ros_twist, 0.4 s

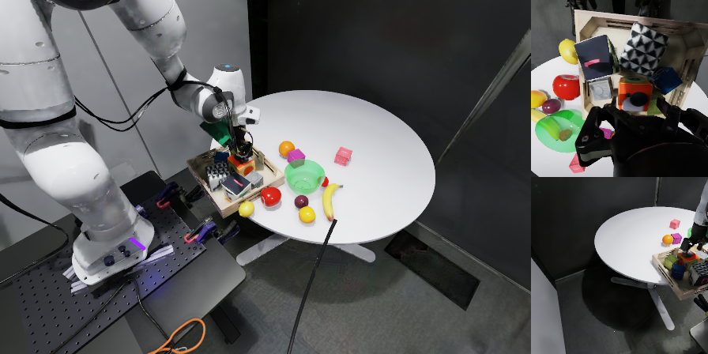R 454 33 105, 1 0 -100, 5 100 0, 88. Camera 55 -542 758, 46 48 -75, 73 -69 0

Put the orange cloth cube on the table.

twist: {linear: {x: -0.002, y: 0.000, z: 0.000}, angular: {x: 0.00, y: 0.00, z: 0.00}}
gripper: {position: 0.088}
